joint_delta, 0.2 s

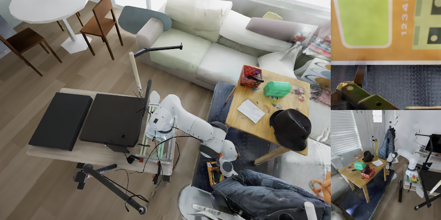R joints -24 82 10 -87 47 184 -80, 565 -194 2, 25 3 -97, -18 98 -2, 87. Camera 68 -441 1499, -7 47 -88, 99 15 0

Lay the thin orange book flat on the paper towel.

R497500508499513508512500
